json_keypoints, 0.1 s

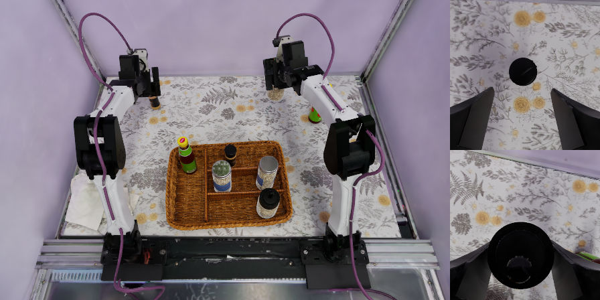R 552 -163 185, 76 17 -63, 22 -98 0, 66. L 566 316 133, 77 2 -64, 3 -100 1, 73. Camera -183 2 953, 51 2 -86, 0 -100 -2
{"right": {"points": [460.8, -183.0, 260.8, 542.3, -121.0, 184.9, 560.9, -204.7, 185.0]}, "left": {"points": [474.1, 313.8, 209.6, 567.7, 269.5, 133.2, 565.1, 362.5, 132.7]}}

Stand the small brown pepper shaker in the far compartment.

{"right": {"points": [462.4, -183.5, 255.4, 547.4, -141.9, 178.4, 557.2, -185.0, 178.6]}, "left": {"points": [474.0, 313.9, 209.5, 567.7, 269.5, 133.2, 565.2, 362.4, 132.7]}}
